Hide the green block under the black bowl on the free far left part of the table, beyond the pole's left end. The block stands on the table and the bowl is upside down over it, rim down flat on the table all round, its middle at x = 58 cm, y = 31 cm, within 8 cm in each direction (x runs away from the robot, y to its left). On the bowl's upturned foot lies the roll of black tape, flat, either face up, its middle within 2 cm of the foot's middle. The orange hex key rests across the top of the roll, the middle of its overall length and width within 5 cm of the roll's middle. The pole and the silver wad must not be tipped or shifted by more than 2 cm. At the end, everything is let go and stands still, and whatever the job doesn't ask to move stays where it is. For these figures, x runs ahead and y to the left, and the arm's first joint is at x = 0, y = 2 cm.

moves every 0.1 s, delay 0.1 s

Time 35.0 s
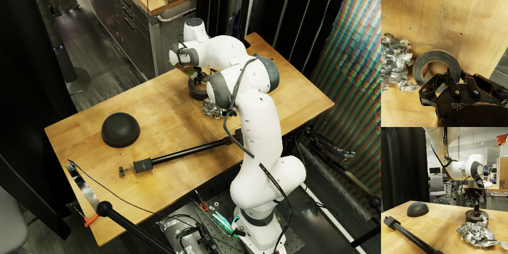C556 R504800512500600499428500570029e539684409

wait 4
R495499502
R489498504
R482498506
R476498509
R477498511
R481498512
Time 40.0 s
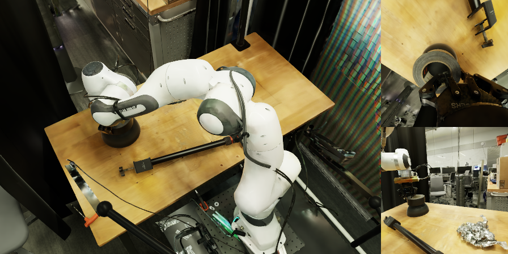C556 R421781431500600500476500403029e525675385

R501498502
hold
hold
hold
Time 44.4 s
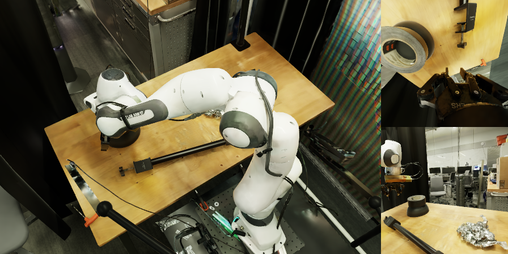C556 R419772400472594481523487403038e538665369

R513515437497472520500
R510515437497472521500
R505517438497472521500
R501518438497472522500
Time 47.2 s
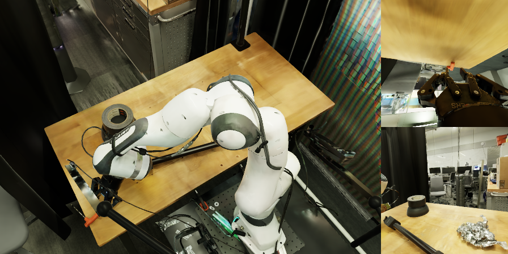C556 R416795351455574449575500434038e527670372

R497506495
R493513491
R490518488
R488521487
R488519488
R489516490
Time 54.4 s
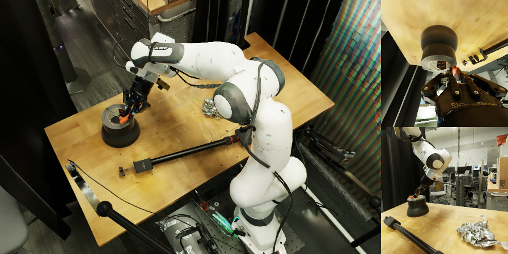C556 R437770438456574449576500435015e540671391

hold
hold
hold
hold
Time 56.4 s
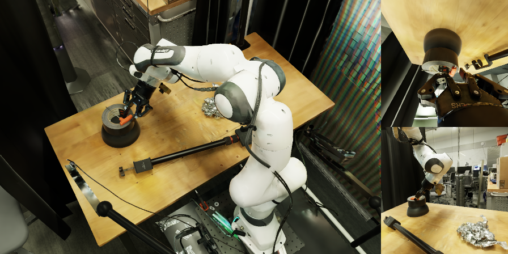C556 R437775439450573453575509435035e541671391

R502497497
R502498498
hold
hold
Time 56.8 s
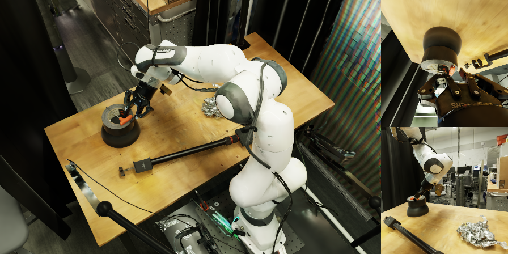C556 R438774438449572453575511435035e542670390

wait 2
R503488505
R507475508
R513455513
R518439516
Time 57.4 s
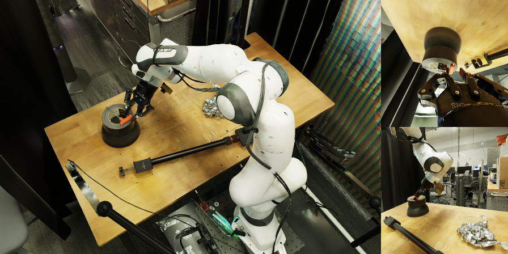C556 R439770440448572454574512434035e543669388

R515450512
R511468507
R506488501498499496500
R503499499498499496500
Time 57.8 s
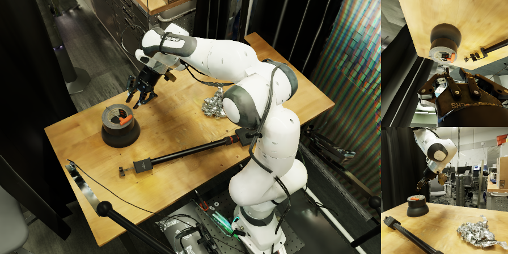C556 R442757443445571455574515434035e546667384

R503503499497499496500
R502503501498499496500
R500502502
R498500504
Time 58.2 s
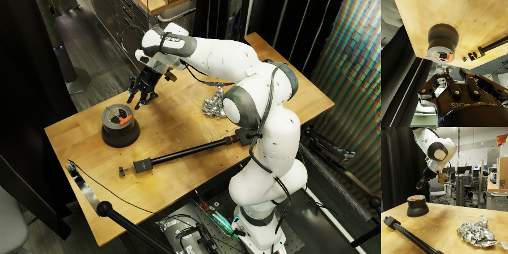C556 R443757442448572454575511434035e546667384

R497500503
R498500502
hold
hold
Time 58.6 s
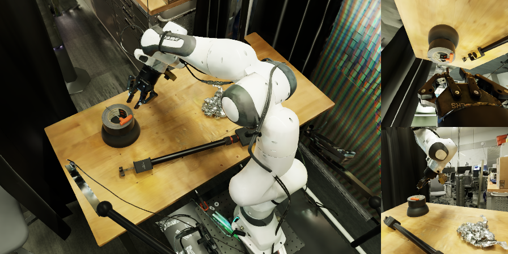C556 R443757443449572453575510435035e545667385

hold
hold
hold
hold
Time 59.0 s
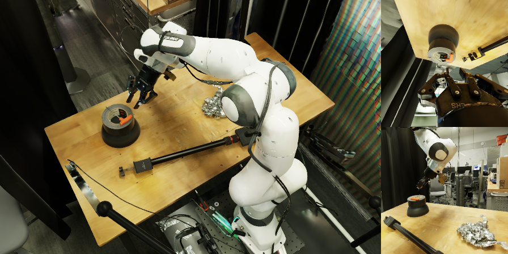C556 R443757443449572453575511435035e545667385

hold
hold
hold
hold
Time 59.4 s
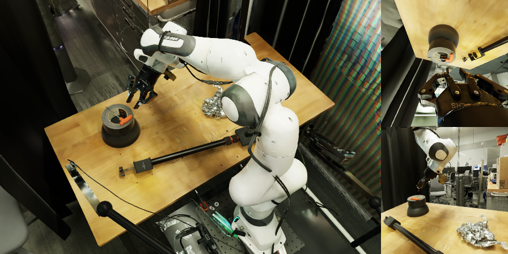C556 R443757443449572453575511435035e545667385

hold
hold
hold
hold
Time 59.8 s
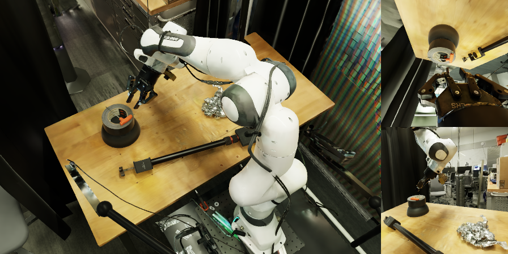C556 R443757443449572453575511435035e545667385

done
